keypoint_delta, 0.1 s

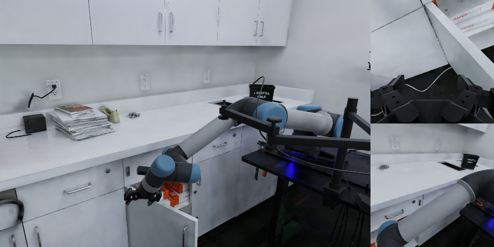R -192 634 912, -42 82 39, 89 29 35, 85. Camera 457, 0 30 95, 100 -1 0

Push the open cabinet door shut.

R501505501495499498503502501
